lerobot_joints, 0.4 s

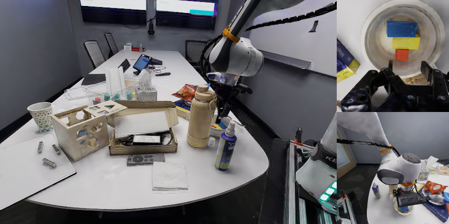R joints 4 6 -21 -153 33 159 -100, 393 -129 81, 7 14 -99, -78 62 3, 54. Camera 195 554 443, 50 -74 -45, -82 -57 5
{"j1.pos": 3.6, "j2.pos": 6.5, "j3.pos": -21.2, "j4.pos": -152.9, "j5.pos": 33.3, "j6.pos": 158.5, "j7.pos": -100.2, "grip.pos": 63}

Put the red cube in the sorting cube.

{"j1.pos": 1.6, "j2.pos": 14.6, "j3.pos": -17.3, "j4.pos": -148.9, "j5.pos": 41.6, "j6.pos": 161.1, "j7.pos": -106.4, "grip.pos": 62}
